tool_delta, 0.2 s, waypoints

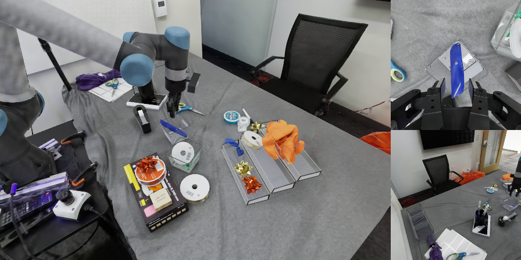R -111 478 633, -17 98 3, -20 -1 -98, 37. Camera 624, -4 68 73, 100 6 0

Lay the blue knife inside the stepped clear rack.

R498499527500500498501
